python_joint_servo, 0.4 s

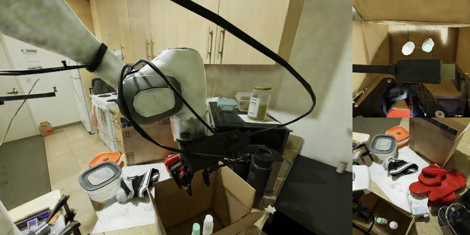R joints 5 -5 -38 -137 -8 141 -96, 436 -286 292, 10 -11 -99, -94 32 -13, 52. Camera 187 -458 611, 65 67 -36, 72 -70 0
arm.servo_j([0.089, -0.090, -0.656, -2.392, -0.144, 2.456, -1.682])
arm.gripper.move(0.052)

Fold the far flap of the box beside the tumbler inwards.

arm.servo_j([0.107, 0.074, -0.657, -2.211, 0.026, 2.457, -1.764])
